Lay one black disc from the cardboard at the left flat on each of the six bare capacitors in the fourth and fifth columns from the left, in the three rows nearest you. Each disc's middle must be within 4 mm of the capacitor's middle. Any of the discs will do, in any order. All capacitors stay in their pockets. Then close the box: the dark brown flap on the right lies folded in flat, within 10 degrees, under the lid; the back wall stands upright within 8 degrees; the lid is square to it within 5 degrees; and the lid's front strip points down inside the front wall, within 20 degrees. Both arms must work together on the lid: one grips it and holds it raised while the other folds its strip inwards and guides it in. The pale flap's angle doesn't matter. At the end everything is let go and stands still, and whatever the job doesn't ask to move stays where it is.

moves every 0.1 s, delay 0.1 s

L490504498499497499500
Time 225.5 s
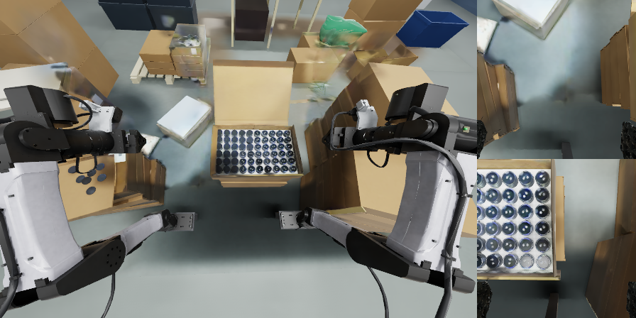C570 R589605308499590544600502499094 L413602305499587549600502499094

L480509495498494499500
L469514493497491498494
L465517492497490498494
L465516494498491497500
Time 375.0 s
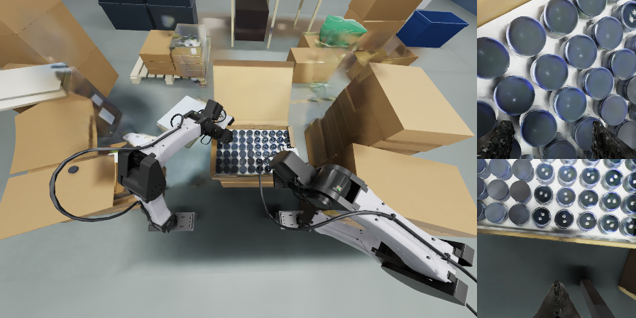C570 R542626284497591541600499508000 L489657338544587521580472447058

R508486492502510498500 L471474519509497481500
R507486496502507499500 L469473520509497481500
R508487499502505499500 L469472521509497481500
R508488500502503499500 L470473518509497482500
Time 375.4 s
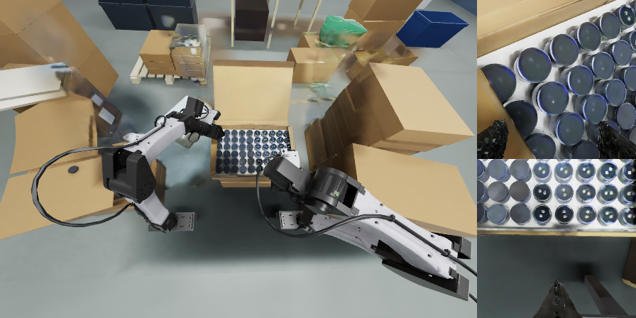C570 R541625281501591542600499500000 L477655344556579527579461452064

R508489500502502499500 L469473518509496482508
R507489500 L468472517509496481508
R507489500 L471472517509497482505
R506491500 L470474520508496480500
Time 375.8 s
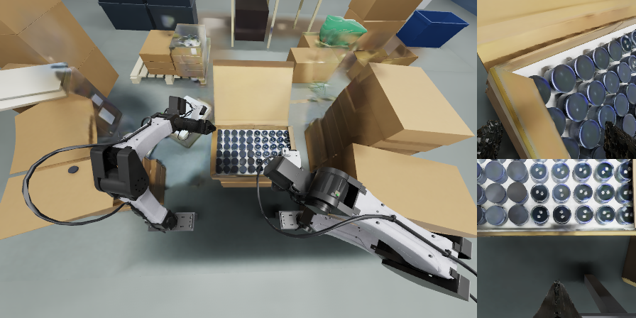C570 R542624281502591542600499499000 L466653351565568534575450457072

R505494499 L472478523508495479500
R503497499 L480485518506496482500
R502498499 L483497523504495481506
L485505527503495479506
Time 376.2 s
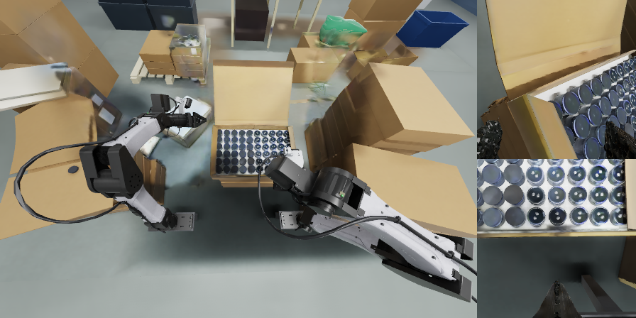C570 R543623281503590543600497498000 L456647359572554544569441458074

L488511535503493476500
L490512540503492476500
L495504530504494481500
L502501530505495482500
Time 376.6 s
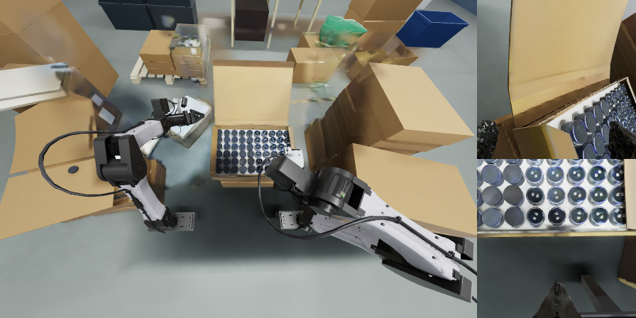C570 R544622281503590543600497498000 L453654369577540550560428465078

L505498534507494482500
L506500536508494483500
L509503538507493483500
L513500540508493483500
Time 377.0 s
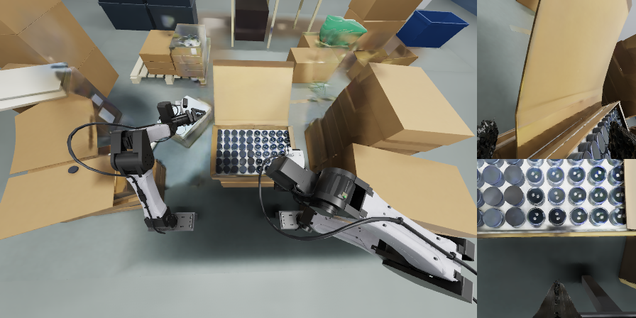C570 R544622281503590543600498498000 L453661378578527556550419469078

L515496540510493484500
L513495536509493486500
L508494531508493488500
L503492527507493490500
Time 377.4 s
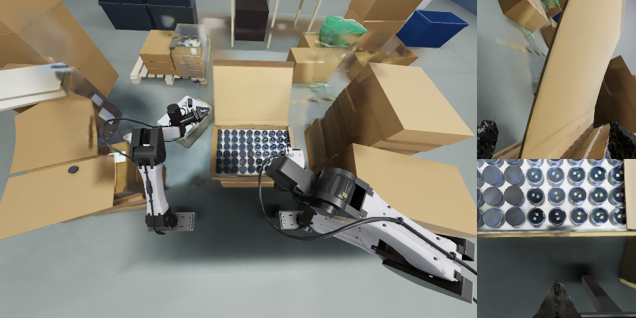C570 R544622281503590543600498498000 L459667388579515560540413469078

L501491523507493491500
L501493518506494493500
L502495515505495494500
L502496513504495495500
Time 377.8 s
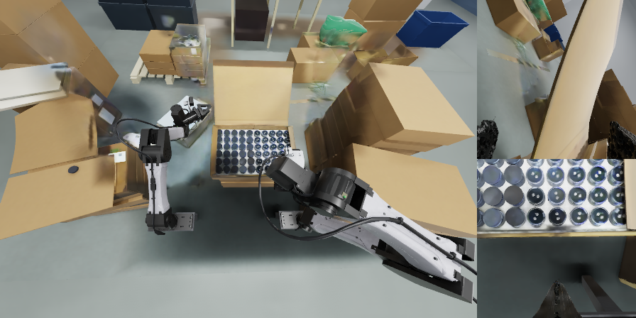C570 R544622281503590543600498498000 L460668394577507563534411468078

L501494510504496496500
L500495509504496497500
L500495510505496497500
L501497511505496496500
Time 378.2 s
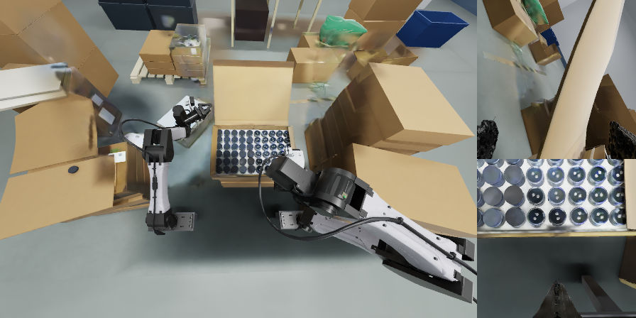C570 R544622281503590543600498498000 L461668396576504564531410469078

L501498509504496497500
L501498506503496498500
L500495504504497499500
L498493504504497499500
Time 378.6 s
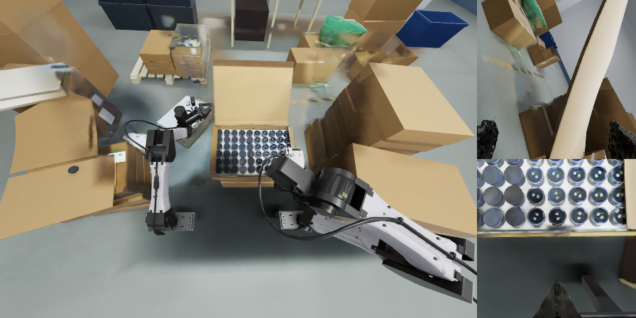C570 R544622281503590543600498498000 L461670398576503565530410469078

L498493504505497499500
L498493504504497499500
L499494503504497499500
L499497502
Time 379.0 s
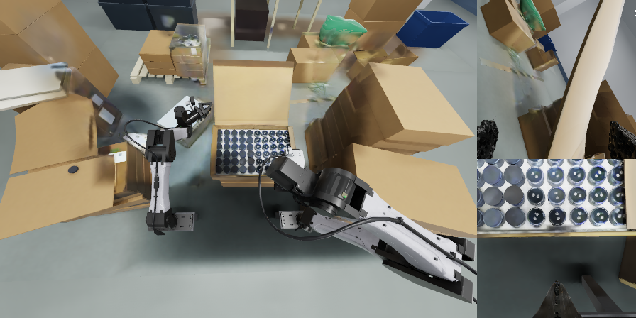C570 R544622281503590543600498498000 L461668399575501567530410468078

hold
hold
hold
hold
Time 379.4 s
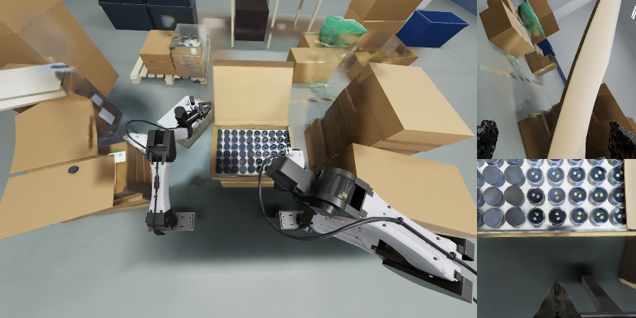C570 R544622281503590543600498498000 L461668399573499568530411466078

hold
L508498506501501499500
L516496512502501497500
L523495516503501495500
L525497516501500494500
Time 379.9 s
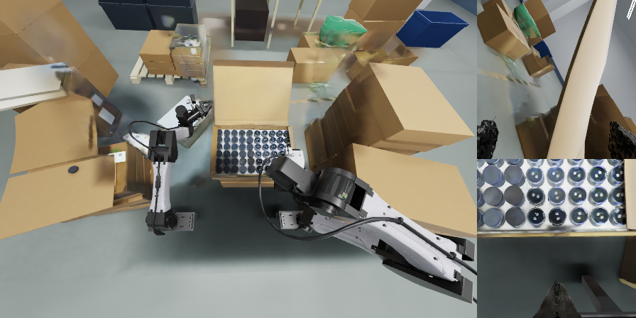C570 R544622281503590543600498498000 L463666402574495567528412463078

L522499515500500494500
L517499515500499494500
L509500513499499496500
L505503510497498497500
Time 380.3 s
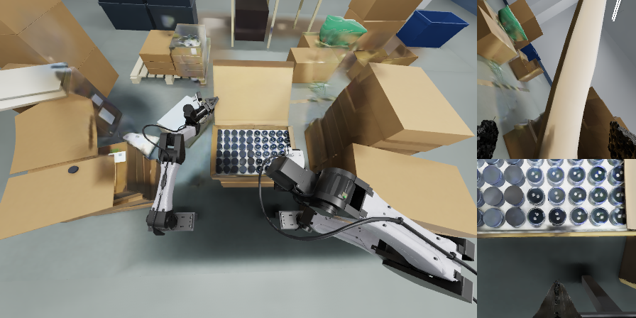C570 R544622281503590543600498498000 L472664406574487565522412457078

L502496500498498501500
L503487491501498505500
L506469478507498511500
L508435471517499515500
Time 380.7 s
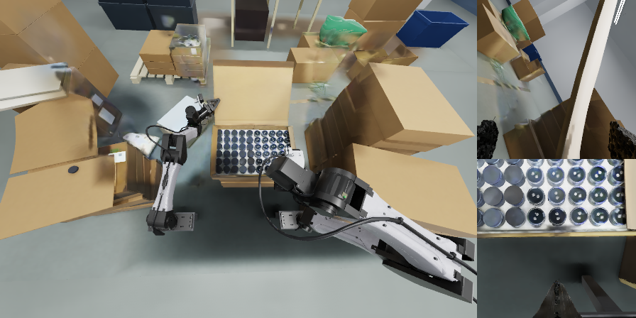C570 R544622281503590543600498498000 L473670405574492567524410463078

L507419480522499512500
L503424491522499508500
L501441487521500510500
L504442476522501513500
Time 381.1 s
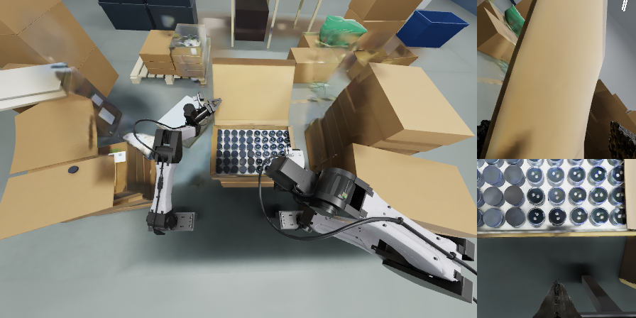C570 R544622281503590543600498498000 L475660399574494566533417455079

L505436470526503516500
L508430467530505517500
L509430466532508518500
L509430464533509518500
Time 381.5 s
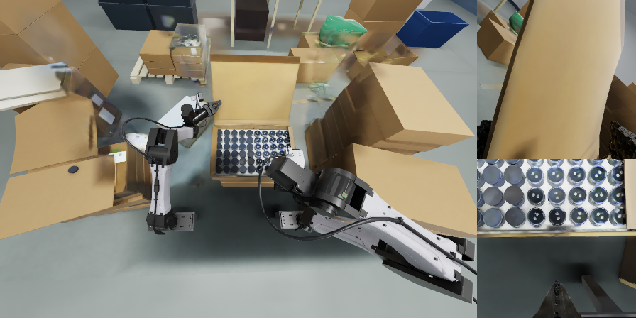C570 R544622281503590543600498498000 L475655393575497567545429446079

L509432463534510518500
L508434463535511518500
L507437463535513518494
L505440463535514518494
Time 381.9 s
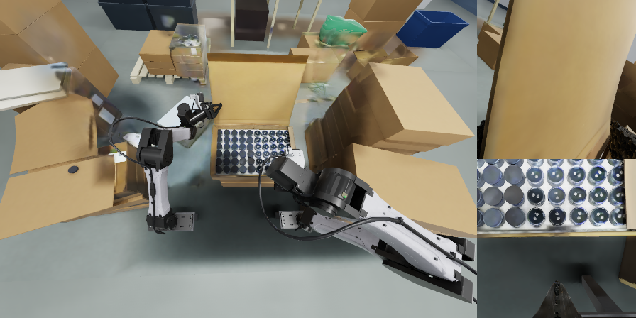C570 R544622281503590543600498498000 L476649386579498562552449432078

L504442462535515518493
L504444461534515518500
L503449461533515518493
L502455460531515517495
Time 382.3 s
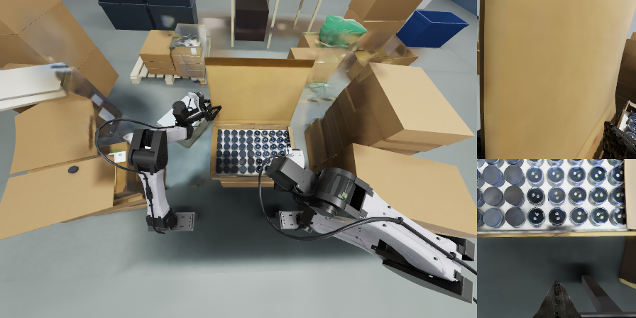C570 R544622281503590543600498498000 L476642379584498554552476418069

L501463457529516517492
L500470454528516517494
L499476452527517516490
L498481451526518516493
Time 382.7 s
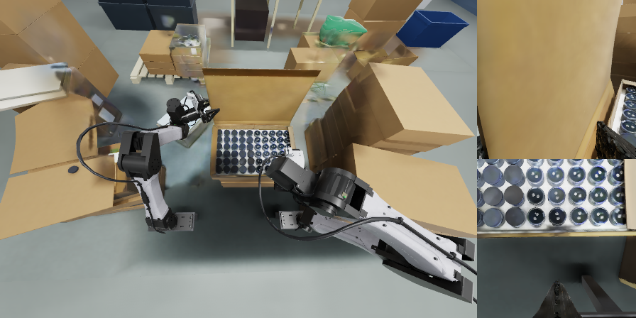C570 R544622281503590543600498498000 L476636371590500545544506411059

L496485451525518515490
L495488450524518515493
L494490453522520514488
L492492456519521514491
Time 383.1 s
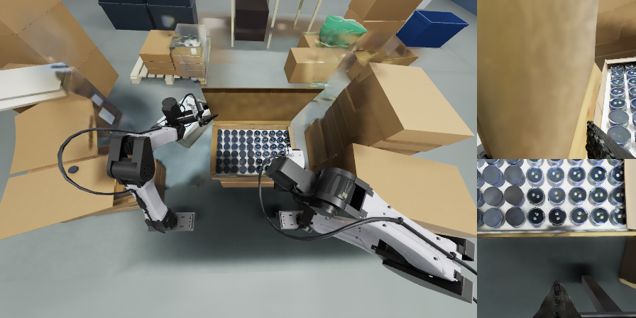C570 R544622281503590543600498498000 L476634361594505533530534411046

L490495462515522512486
L489494468512523511490
L490492472507518506472
L492497473501513503477
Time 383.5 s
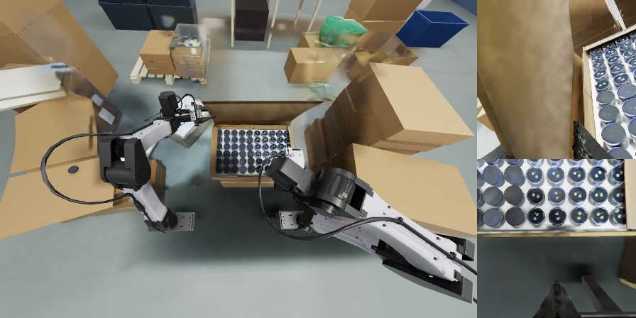C570 R544622281503590543600498498000 L475631357597514518508555417024

L493506474494508500490
L493501485498504499500
L493499489498503499500
L493498490497502499500
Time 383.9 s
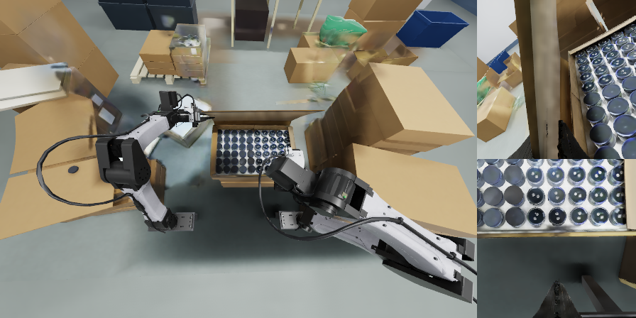C570 R544622281503590543600498498000 L475632353598516511501555416011

L493500476503502499504
L493501464508502498500
L493504451514501498500
L493500447516501498500
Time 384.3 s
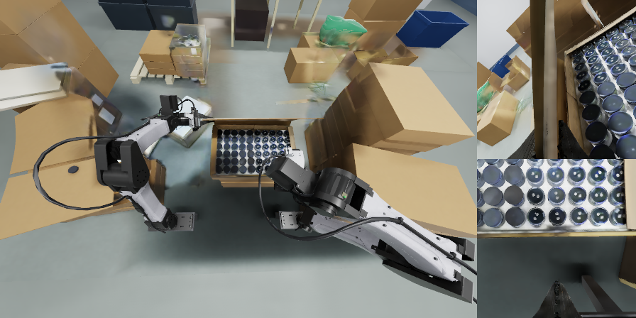C570 R544622281503590543600498498000 L475635347598515511499562421011

L493495457512500498500
L493495461510500498500
L492496464509501497500
L492497464509501497500
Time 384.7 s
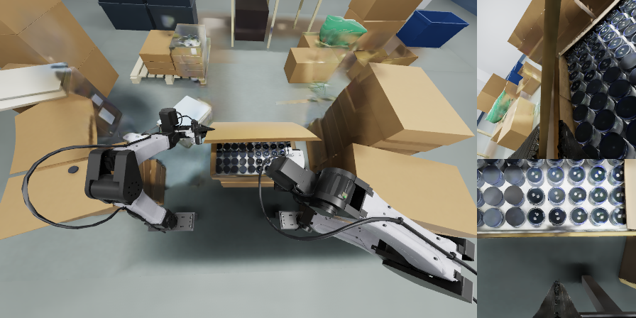C570 R544622281503590543600498498000 L475639336598515514498576435011

L492494470506501497500
L492492472504501497500
L492492475503502497500
L492492475502502497500
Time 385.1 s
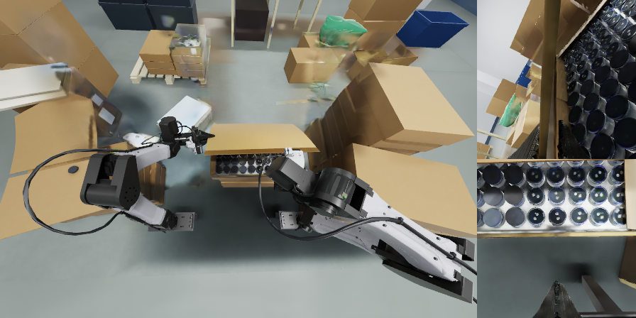C570 R544622281503590543600498498000 L475643330598514515498582443011

L492492475501502496500
L492491474501503496500
L492490474500504496500
L492489473500505495500
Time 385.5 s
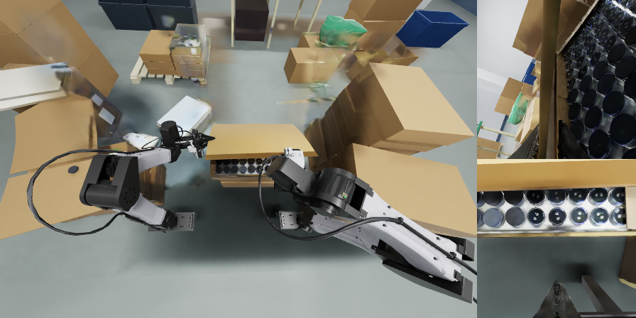C570 R544622281503590543600498498000 L475645329597514518498585448011

L492490471500505495500
L492488472499506495500
L492486474497507495500
L492485474496507495500
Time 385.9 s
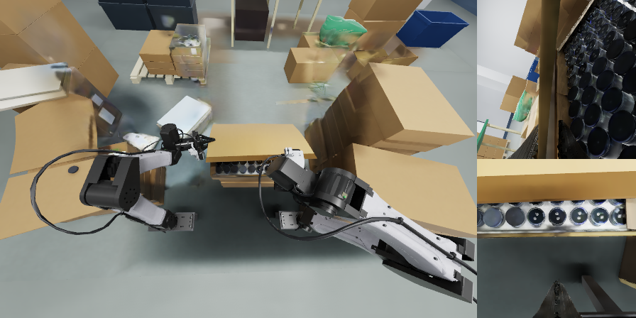C570 R544622281503590543600498498000 L475646328597514521498587451011

L492485474496507495500
L492485474496507495500
L492485474496507495500
L492485474496507495500
L492485474496507495500
R499499508498500500500 L492488480496507495500
R498498517495500500500 L492492485496507494500
R496497527492499500500 L492492485496507494500
R493494535490499501500 L492492485496507495500
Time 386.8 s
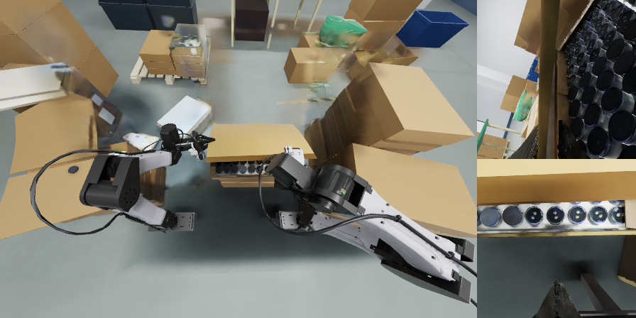C570 R544623283504592540600497496000 L475646328597514521498587451011

R490492538489497502500 L492492485496507495500
R490492537488495502500 L492492485497507495500
R492504528489495502500 L492492485497507495500
R495517518489495501500 L492492485496507495500
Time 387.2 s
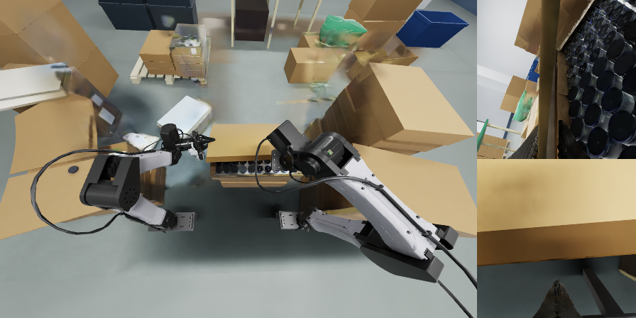C570 R543622296505595530600497494000 L475646328597514521498587451011

R497526508491495501500 L492492485496507495500
R496531505492496501500 L492492485496507495500
R496537499495498501500 L491499481501508495500
R495538497498499502500 L491505478505508496500
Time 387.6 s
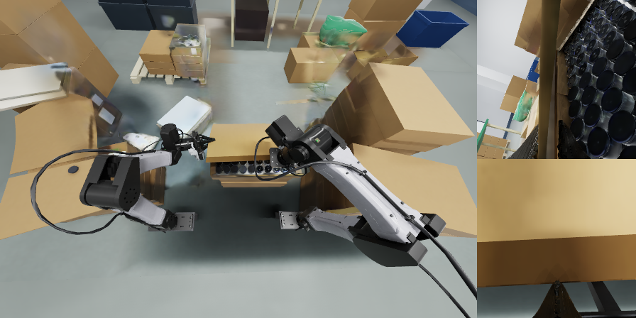C570 R543629296505598520600495498000 L475646328597514521498587451011

R495540497 L492513475510508497500
R494536498503500504500 L492518473513508499500
R491533501505500506500 L491521473514508500500
R489533505506500506500 L491522474514508501500
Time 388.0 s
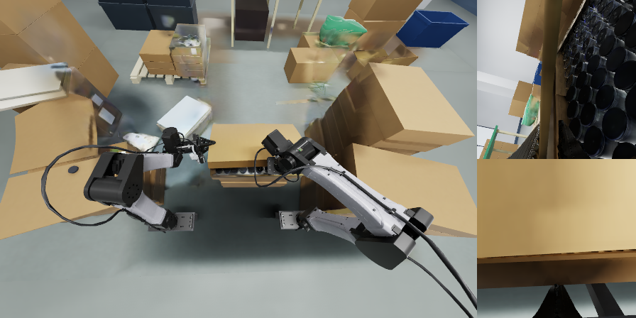C570 R545645292508599514600492499000 L475650325597513520496592461011

R489532509503501506500 L492522475514507501500
R488530513500501506500 L491522476513507501500
R488527518501502506500 L491521478512506500490
R489528520502501505500 L491520479510506500490
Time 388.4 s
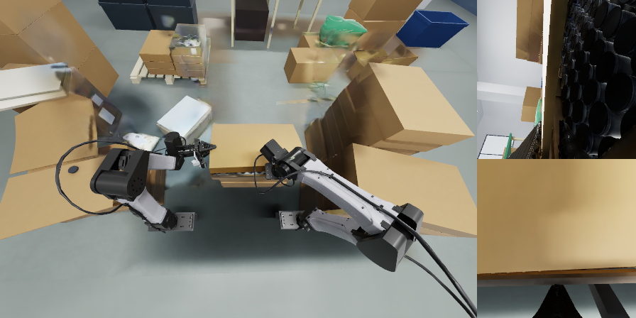C570 R544655290507599512600493500000 L475656323597513519492596474012

R492525519503501504500 L492518481509505500490
R493520519503501504500 L491516483507505500490
R493516516503500504500 L491515485506505500490
R494515515504500504500 L492514487505504500490
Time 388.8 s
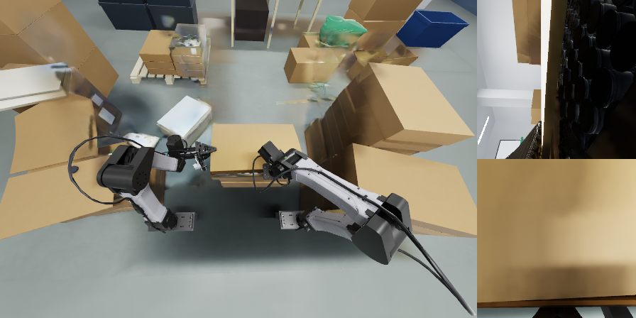C570 R544663291506599511600494499000 L475661322597513519490598484013

R494512515505500503500 L491513488504504500490
R494509514505501503500 L491513490504503500490
R494505511505501503500 L491512492504503500490
R495503508505501502500 L491512494504503500490
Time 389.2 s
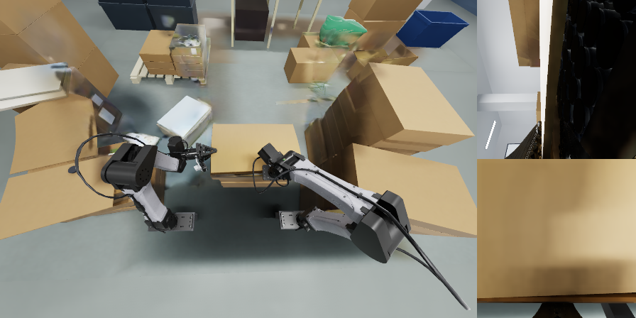C570 R543666291505599511600495500000 L475663322597513518489599490013

R495502507504501502500 L491510494502502500490
R497500505504501501500 L491510494502502499490
R497498502503501501500 L491511494503501499490
R498498501503501501500 L492511494
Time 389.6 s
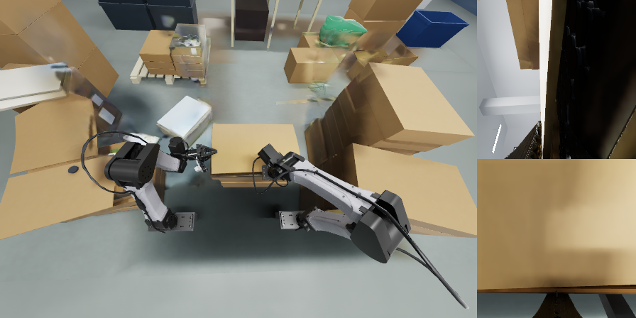C570 R543667291504599512600496499000 L475665321598512517488599495013

R499497503503501501500 L492511495
R499497504503501501500 L492511495
R499497505503501501500 L492511495
R499497505503501501500 L492511495
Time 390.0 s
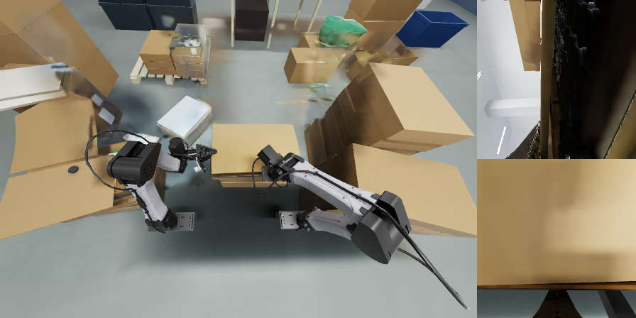C570 R543667290504599512600496500000 L475665321598511516490599497012

R499497505503501501500 L492511495
R499497504 L492511495
R500498503 L492511495
R500499502 L492511495
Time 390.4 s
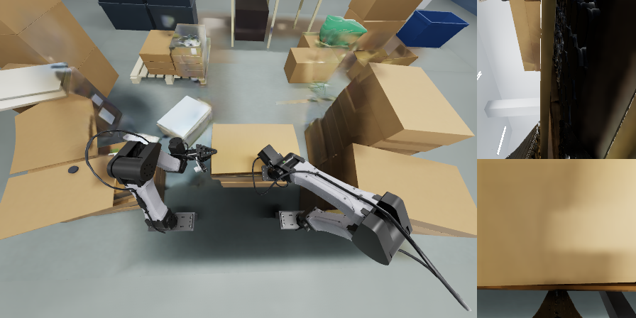C570 R542667291503599513600498499000 L475665321598511516490599497012

L492511495
L492511495
L492511495
R500494501502500500500 L492505495500499501514
R500488501505500500500 L492499495500499501505
R501482503507500499500 L492498495
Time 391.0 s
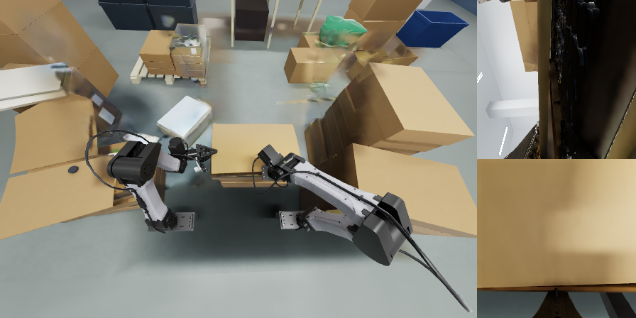C570 R542666291502599515600498499000 L475664321598510515490600500017

R501479504508500499500 L492501496495498502500
R501482510506500499500 L486499493494498501500
R501485516504501499500 L479496491494499501500
R500491521 L470493489494498499500
